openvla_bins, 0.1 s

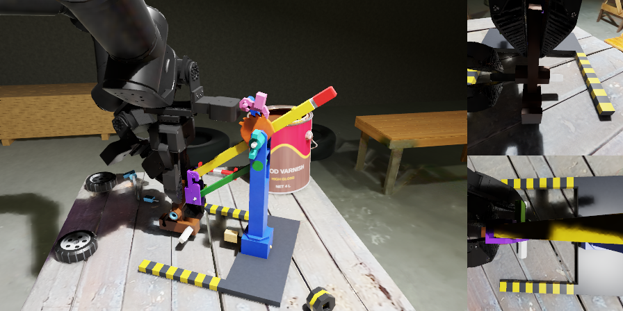R -110 84 701, 2 90 43, -30 41 -86, 12. L -79 122 767, 58 80 -11, -67 56 49, 12. Camera 467, 0 -91 -41

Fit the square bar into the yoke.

128 128 128 128 128 128 0 128 128 128 128 128 128 0
